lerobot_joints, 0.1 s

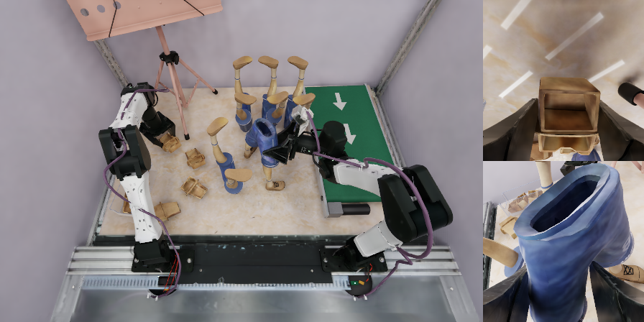R joints 20 90 40 50 -55 17, 316 -43 200, 27 96 1, 92 -25 -29, 59. L joints 9 136 122 -72 1 -39, 449 351 47, 5 0 -100, 74 -67 3, 57. Camera -117 19 860, 50 3 -87, 0 -100 -4
{"right_j1.pos": 19.6, "right_j2.pos": 89.9, "right_j3.pos": 40.0, "right_j4.pos": 50.2, "right_j5.pos": -54.9, "right_j6.pos": 16.8, "right_grip.pos": 63, "left_j1.pos": 8.8, "left_j2.pos": 136.3, "left_j3.pos": 121.8, "left_j4.pos": -72.1, "left_j5.pos": 0.6, "left_j6.pos": -39.2, "left_grip.pos": 61}

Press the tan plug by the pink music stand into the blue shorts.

{"right_j1.pos": 19.6, "right_j2.pos": 89.9, "right_j3.pos": 40.0, "right_j4.pos": 50.2, "right_j5.pos": -54.9, "right_j6.pos": 16.8, "right_grip.pos": 20, "left_j1.pos": 1.4, "left_j2.pos": 117.0, "left_j3.pos": 109.0, "left_j4.pos": -55.1, "left_j5.pos": 1.2, "left_j6.pos": -36.8, "left_grip.pos": 18}
